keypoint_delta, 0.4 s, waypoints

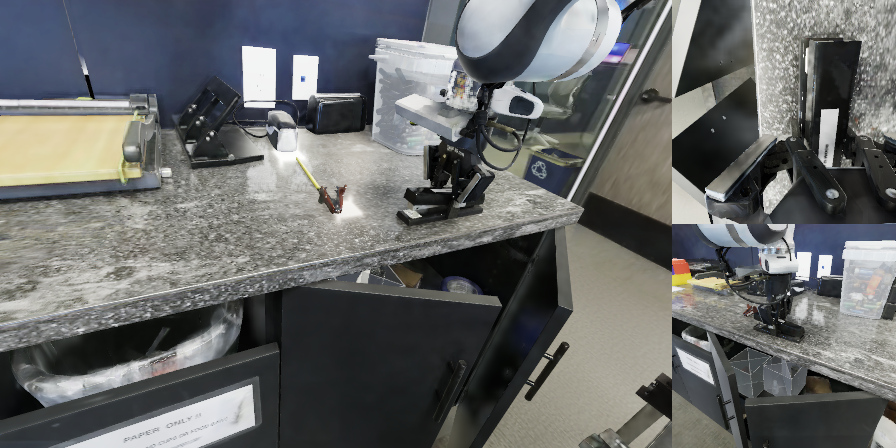R 215 255 508, 1 100 0, -41 0 91, 36. Camera 272, 5 52 85, 100 -10 0

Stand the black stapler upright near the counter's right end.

R501462499484500533514499467
